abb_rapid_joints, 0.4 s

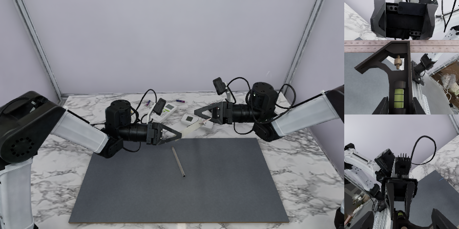R joints 28 108 52 58 -59 42, 329 -61 218, 6 100 1, 77 -4 -64, 67. L joints -36 113 52 53 57 -40, 285 11 167, -7 -99 -8, -70 -1 72, 26. Camera -186 36 656, 76 -2 -65, -3 -100 -1
T_ROB_R: MoveAbsJ [28.4,108.4,51.8,58.4,-58.8,41.6], vmax, fine, tool0;
T_ROB_R: g_MoveTo 67.4;
T_ROB_L: MoveAbsJ [-36.1,113.2,52.4,52.7,57.3,-39.6], vmax, fine, tool0;
T_ROB_L: g_MoveTo 25.8;

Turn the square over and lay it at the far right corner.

T_ROB_R: MoveAbsJ [30.1,108.9,52.0,56.9,-59.9,40.9], vmax, fine, tool0;
T_ROB_R: g_MoveTo 67.6;
T_ROB_L: MoveAbsJ [-35.6,112.8,53.2,59.2,54.3,-40.9], vmax, fine, tool0;
T_ROB_L: g_MoveTo 0.0;
